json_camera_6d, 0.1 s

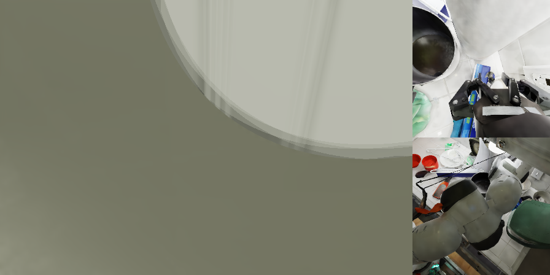R -1179 -314 2082, -37 85 37, -76 -50 41, 58. Camera 964, 0 -84 -54
{"arm": {"position": [-1.179, -0.314, 2.082], "rotation": [-0.535, 0.133, -0.834, -0.761, -0.504, 0.408], "gripper": 0.058}}

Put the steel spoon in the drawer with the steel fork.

{"arm": {"position": [-1.183, -0.298, 2.093], "rotation": [-0.537, 0.111, -0.836, -0.762, -0.489, 0.424], "gripper": 0.058}}
